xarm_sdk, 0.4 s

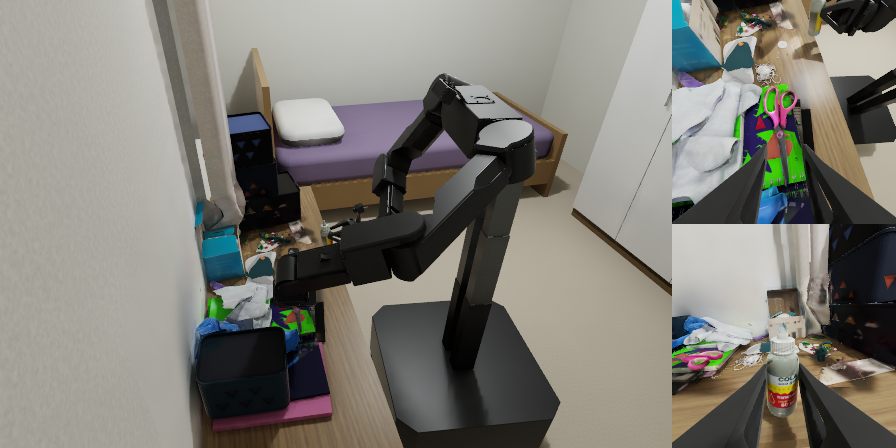R 390 -70 80, 99 10 13, 12 -99 -11, 34. L 507 251 123, -6 -66 -75, -100 7 2, 40. Camera 496 1074 904, -9 -82 -56, -99 11 0
right.set_servo_cartesian([390.1, -70.1, 79.6, -42.4, -80.2, -131.1])
right.set_gripper_position(286)
left.set_servo_cartesian([507.2, 251.4, 123.1, 178.7, -41.8, -92.9])
left.set_gripper_position(337)

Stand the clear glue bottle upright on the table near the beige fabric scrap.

right.set_servo_cartesian([387.1, -70.5, 52.3, -3.8, -80.0, -166.4])
right.set_gripper_position(195)
left.set_servo_cartesian([507.1, 251.3, 123.0, 178.5, -41.8, -92.9])
left.set_gripper_position(348)
